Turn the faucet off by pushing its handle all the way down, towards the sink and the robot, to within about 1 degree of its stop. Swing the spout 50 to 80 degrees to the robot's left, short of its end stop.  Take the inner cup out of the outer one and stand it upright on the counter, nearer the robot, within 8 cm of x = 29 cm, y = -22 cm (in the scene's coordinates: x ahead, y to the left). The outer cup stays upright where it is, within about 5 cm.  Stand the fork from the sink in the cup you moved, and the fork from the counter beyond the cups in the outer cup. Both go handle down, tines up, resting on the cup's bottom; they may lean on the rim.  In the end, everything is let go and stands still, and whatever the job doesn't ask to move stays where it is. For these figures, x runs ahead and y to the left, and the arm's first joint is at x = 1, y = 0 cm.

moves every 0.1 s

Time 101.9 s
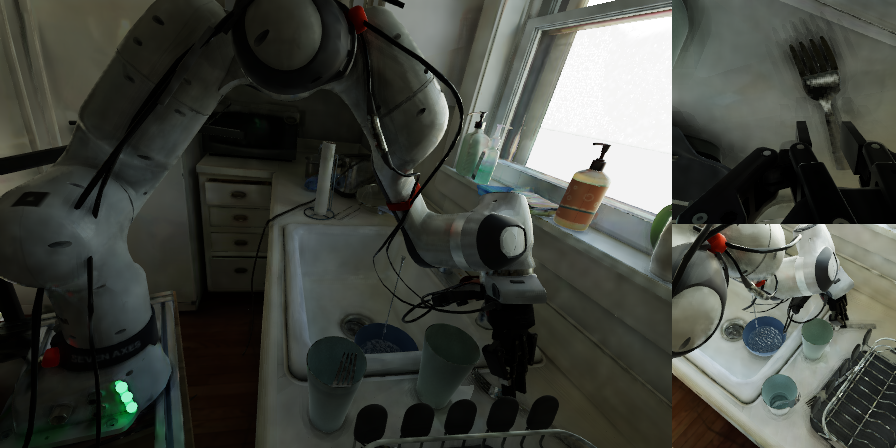C525 R594615336516588456588507548029e484493353

R502511501500504498500
R502510501500504498500
R501509501500504498500
R501509501499503498500
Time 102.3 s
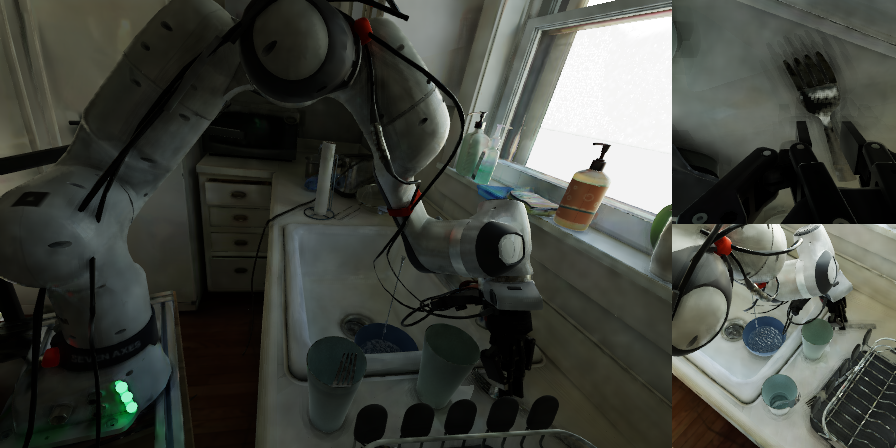C525 R594618336516589457588507547029e485495353

R501506501499503498500
R501504501499503498500
R501501500499503498500
hold
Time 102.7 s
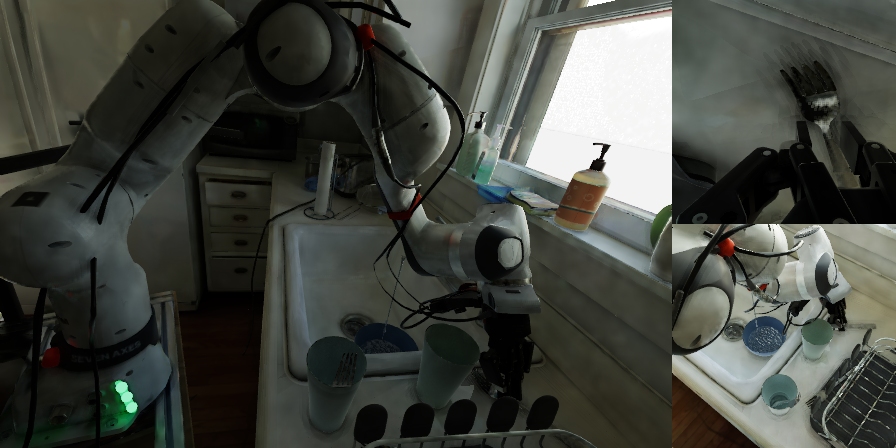C525 R595619336516589456589507546029e486496354

hold
hold
hold
hold
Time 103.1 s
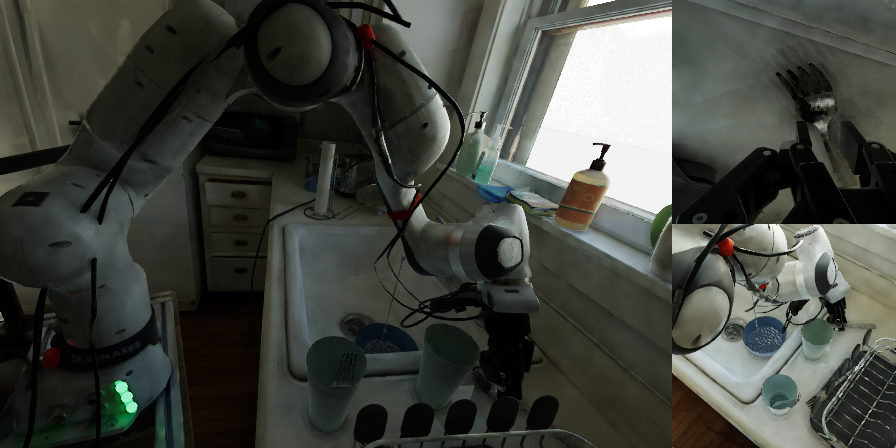C525 R595619337516589456590506544029e486496354

hold
R500499498
R500499498
hold
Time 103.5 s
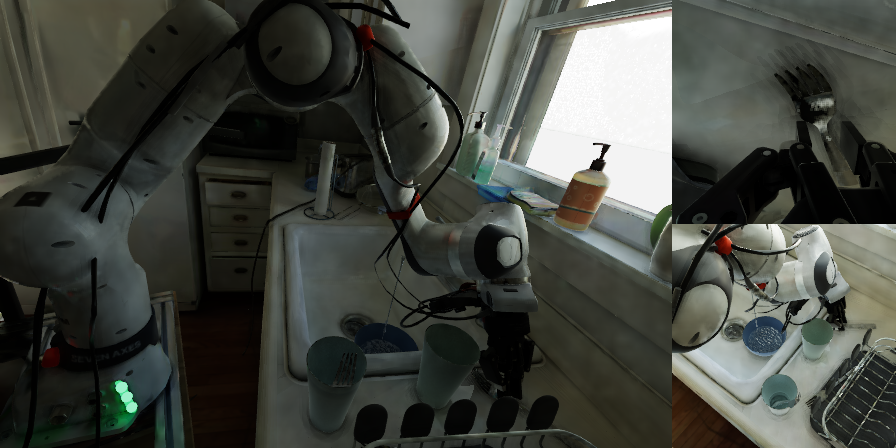C525 R595619337516588456590506544029e486496354

hold
hold
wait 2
R500500499500499501470
R500500499500499501470
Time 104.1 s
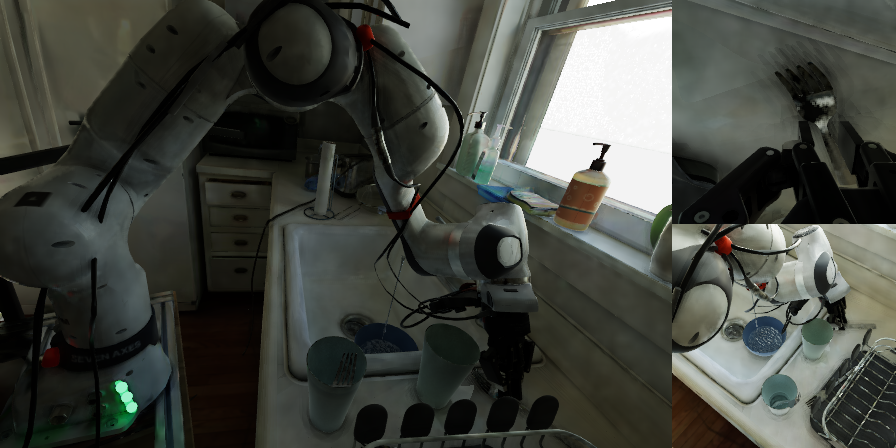C525 R595619337516588456590506544021e486496355

R500500499500499501474
R499500500500499501483
R499501500500499501486
R499501500500499501486
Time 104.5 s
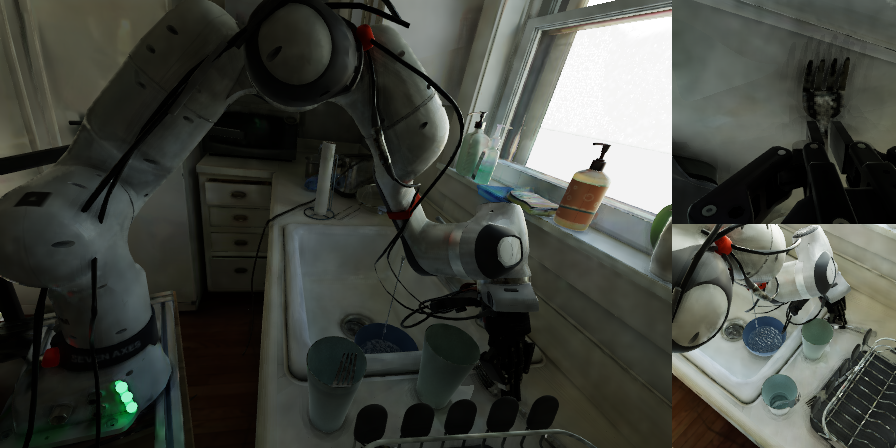C525 R595619337516588455590506544014e486496355

R499501500500500501486
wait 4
R499485500500500501490
R498470500501499501490
R495448502506494504490
